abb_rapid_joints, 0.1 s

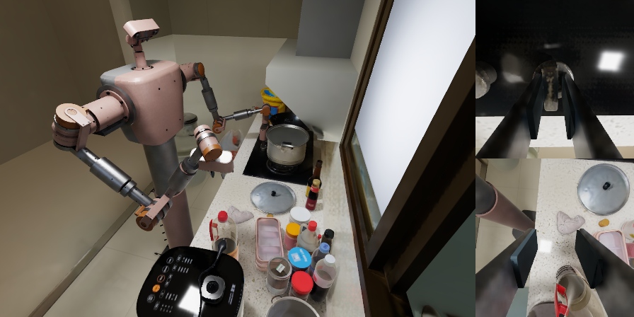R joints 144 -90 -97 -93 51 136 -54, 394 -151 326, -7 44 -89, 99 16 0, 37. L joints -100 -79 76 -95 -9 107 10, 402 601 43, 0 0 -100, 7 -100 0, 16. Camera 718 -812 907, -28 78 -56, 94 34 0
T_ROB_R: MoveAbsJ [143.6,-89.7,-97.1,-92.7,51.1,136.4,-54.2], vmax, fine, tool0;
T_ROB_R: g_MoveTo 36.7;
T_ROB_L: MoveAbsJ [-100.1,-78.9,75.9,-94.8,-8.9,107.4,9.7], vmax, fine, tool0;
T_ROB_L: g_MoveTo 15.8;

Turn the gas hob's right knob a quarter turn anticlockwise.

T_ROB_R: g_MoveTo 36.0;
T_ROB_L: MoveAbsJ [-102.4,-83.2,71.4,-94.0,-3.0,107.9,-7.2], vmax, fine, tool0;
T_ROB_L: g_MoveTo 4.6;
